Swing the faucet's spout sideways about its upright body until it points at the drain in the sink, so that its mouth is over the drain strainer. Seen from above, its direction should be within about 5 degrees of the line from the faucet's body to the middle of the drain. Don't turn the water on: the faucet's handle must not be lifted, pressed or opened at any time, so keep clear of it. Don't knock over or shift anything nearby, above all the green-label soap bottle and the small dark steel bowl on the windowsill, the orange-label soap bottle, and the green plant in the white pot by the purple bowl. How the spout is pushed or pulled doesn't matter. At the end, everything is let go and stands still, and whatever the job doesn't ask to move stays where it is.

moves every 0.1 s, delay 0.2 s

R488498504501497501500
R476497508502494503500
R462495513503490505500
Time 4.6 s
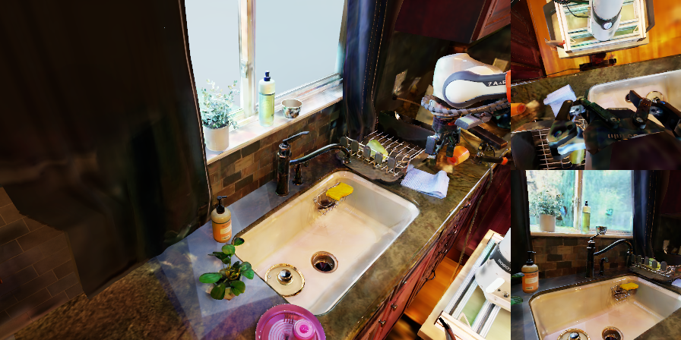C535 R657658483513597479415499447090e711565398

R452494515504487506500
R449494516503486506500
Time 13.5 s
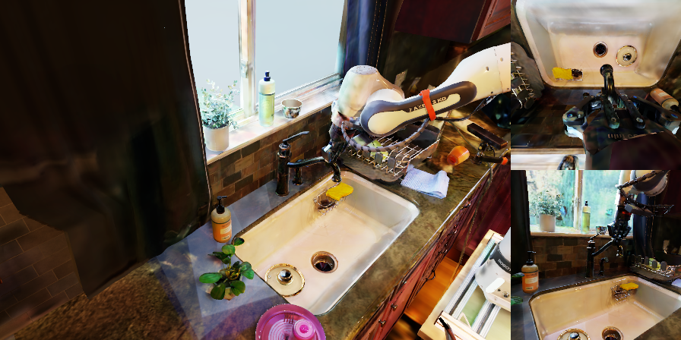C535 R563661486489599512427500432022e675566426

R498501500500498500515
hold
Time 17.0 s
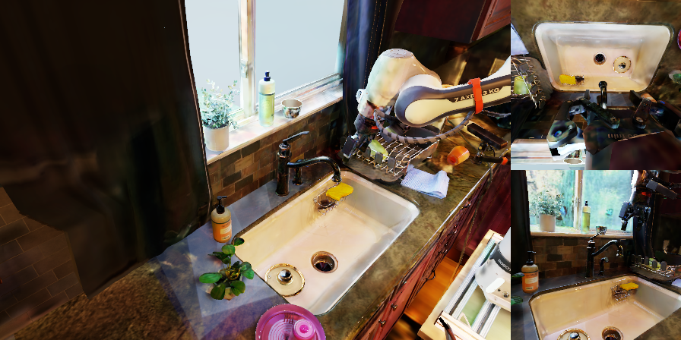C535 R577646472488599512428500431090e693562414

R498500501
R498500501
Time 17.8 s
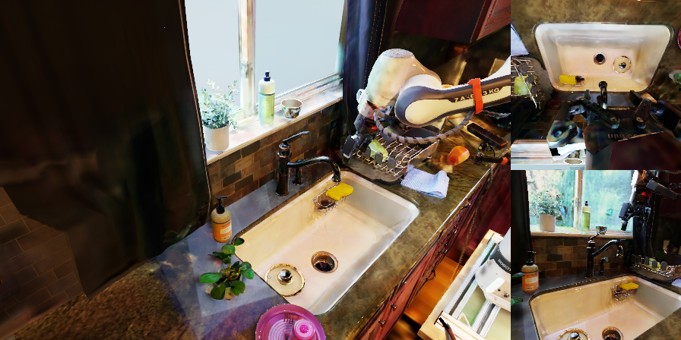C535 R577646472488599512427500431090e693562414

R498500501
R498500501
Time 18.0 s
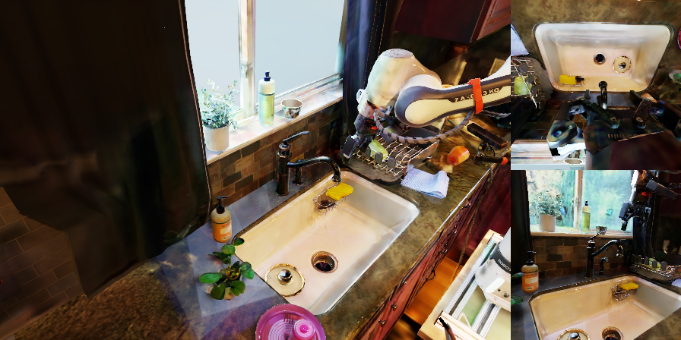C535 R577646472488599512427500431090e693562414

R498500501
R498500501
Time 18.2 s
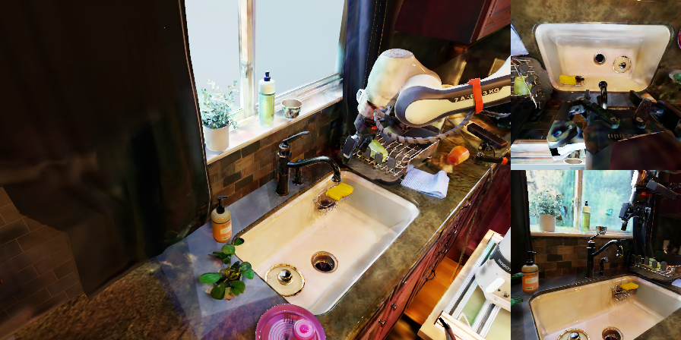C535 R577646472488599512427500431090e693562414

R498500501
R498500501
R498500501
R498500501
R498500501
R498500501
R498500501
R498500501
done
